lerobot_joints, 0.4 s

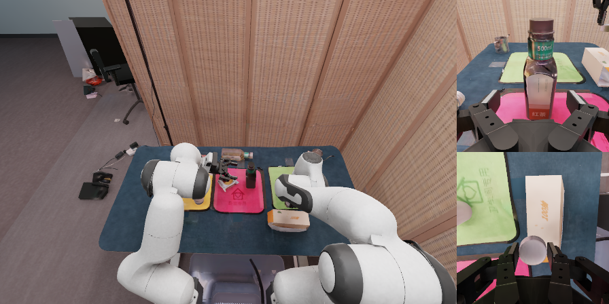R joints 8 -20 -11 -158 -3 136 48, 371 -266 191, -2 3 -100, -100 7 2, 37. L joints -18 39 17 -110 -91 99 102, 587 0 125, 2 -95 -30, -100 -2 -1, 85. Camera -120 -3 1133, 64 4 -76, 4 -100 -2
{"right_j1.pos": 7.7, "right_j2.pos": -20.2, "right_j3.pos": -11.1, "right_j4.pos": -157.6, "right_j5.pos": -3.3, "right_j6.pos": 136.2, "right_j7.pos": 48.5, "right_grip.pos": 43, "left_j1.pos": -18.3, "left_j2.pos": 38.7, "left_j3.pos": 16.7, "left_j4.pos": -110.2, "left_j5.pos": -91.3, "left_j6.pos": 99.1, "left_j7.pos": 101.6, "left_grip.pos": 100}

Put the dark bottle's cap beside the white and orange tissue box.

{"right_j1.pos": 4.2, "right_j2.pos": -22.3, "right_j3.pos": -10.1, "right_j4.pos": -164.1, "right_j5.pos": -6.4, "right_j6.pos": 141.7, "right_j7.pos": 53.9, "right_grip.pos": 0, "left_j1.pos": -17.1, "left_j2.pos": 35.8, "left_j3.pos": 17.6, "left_j4.pos": -112.2, "left_j5.pos": -88.8, "left_j6.pos": 96.7, "left_j7.pos": 101.1, "left_grip.pos": 100}
